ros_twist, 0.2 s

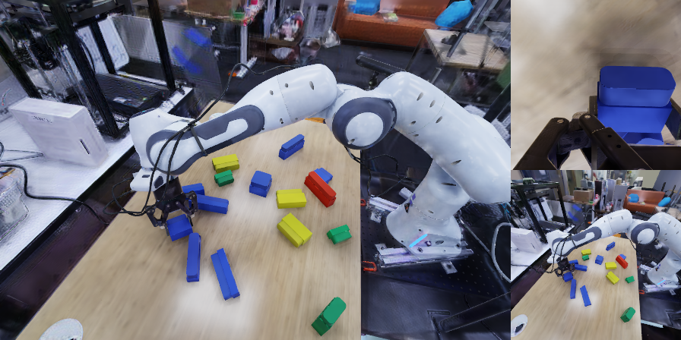R 718 162 34, -23 32 -92, -79 -62 -2, 64. Camera 467 513 693, 7 -69 -72, -98 -16 5

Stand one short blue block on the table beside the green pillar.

twist: {linear: {x: -0.033, y: 0.008, z: 0.157}, angular: {x: -0.11, y: 0.09, z: -0.23}}
gripper: {position: 0.023}
